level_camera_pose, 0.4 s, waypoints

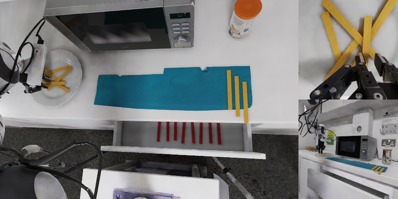R -554 674 239, -3 100 -1, -4 -1 -100, 24. Camera 714, -19 96 22, 98 20 0
R362668310497600499496499400024

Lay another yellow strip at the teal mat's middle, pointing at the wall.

R362675311500600500494500400024
